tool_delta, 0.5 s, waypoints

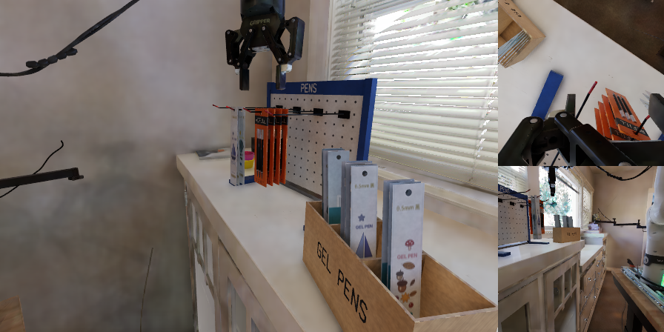R 22 -5 494, -1 100 -6, -82 3 57, 70. Camera 272, 0 27 96, 100 0 0

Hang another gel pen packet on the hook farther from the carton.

R554442511502504472499
